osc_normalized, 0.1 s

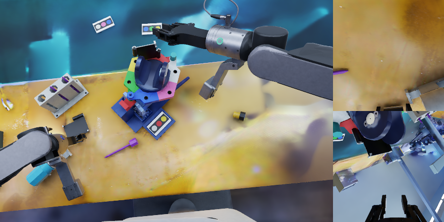R 498 -4 299, 54 75 -39, -53 66 53, 29. L 298 327 20, 20 9 -98, -29 96 3, 50. Camera 151 -13 854, 25 3 -97, -9 -99 -6

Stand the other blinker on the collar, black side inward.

[0.000, 0.000, 0.000, 0.000, 0.000, 0.000, 0.20, 0.000, 0.000, 0.000, 0.000, 0.000, 0.000, -0.27]
